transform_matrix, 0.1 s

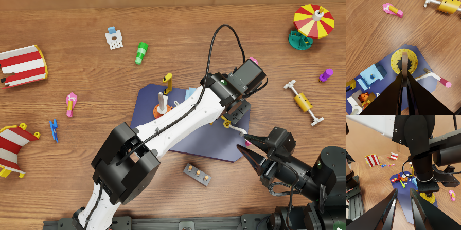R 182 -126 253, 62 73 -30, 76 -65 -2, 26. L 326 -132 112, 26 -26 -93, -72 -70 -1, 8. Camera 30 36 886, 33 -1 -94, -2 -100 0
right matrix: 0.208 0.760 0.615 0.182 0.219 -0.649 0.728 -0.126 0.953 -0.016 -0.302 0.253; gripper: 0.026
left matrix: 0.647 -0.717 0.261 0.326 -0.668 -0.697 -0.260 -0.132 0.368 -0.007 -0.930 0.112; gripper: 0.008

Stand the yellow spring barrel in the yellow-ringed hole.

right matrix: 0.210 0.761 0.614 0.182 0.219 -0.649 0.729 -0.126 0.953 -0.018 -0.303 0.253
left matrix: 0.643 -0.728 0.239 0.302 -0.682 -0.686 -0.255 -0.126 0.350 0.001 -0.937 0.113; gripper: 0.000
